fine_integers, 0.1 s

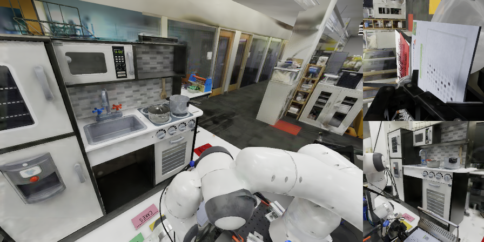R 367 116 36, 7 -94 -34, -3 34 -94, 80. Camera 79 524 907, 66 -58 -48, -63 -77 6
36722,11596,3609,-1083,25363,-17792,8003

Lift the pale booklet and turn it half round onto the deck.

36388,11476,4325,-1066,25423,-17756,8000
